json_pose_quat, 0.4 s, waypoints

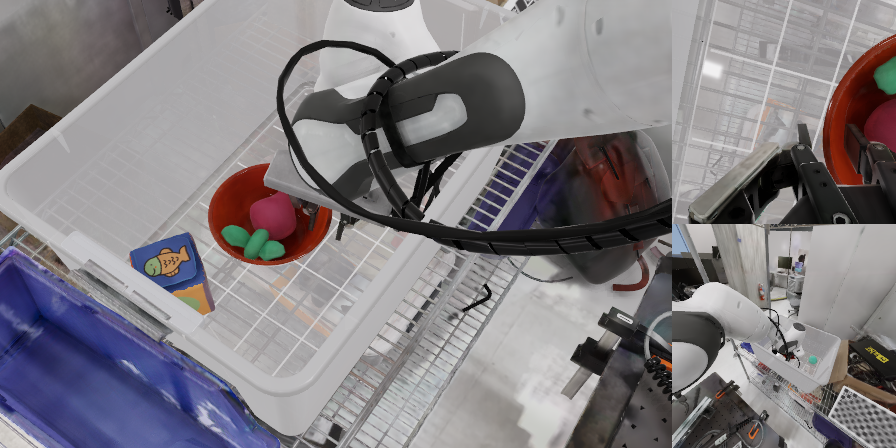R 709 -26 60, 7 15 -99, 94 32 12, 33. Camera 385 388 840, 34 -45 -83, -80 -60 0
{"arm": {"position": [0.709, -0.026, 0.060], "rotation": [0.015, -0.578, -0.812, -0.082], "gripper": 0.033}}

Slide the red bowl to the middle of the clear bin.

{"arm": {"position": [0.715, -0.024, 0.046], "rotation": [0.006, -0.578, -0.811, -0.089], "gripper": 0.032}}
